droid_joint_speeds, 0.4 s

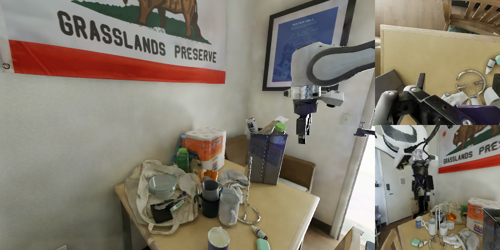R joints -4 -18 -5 -123 -13 101 -13, 428 -125 422, -9 -19 -98, -12 98 -18, 87. Camera 279 604 604, 75 -62 -22, -63 -78 1

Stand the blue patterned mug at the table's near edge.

[0.11, 0.03, 0.09, -0.13, 0.07, 0.13, -0.01, 0.49]
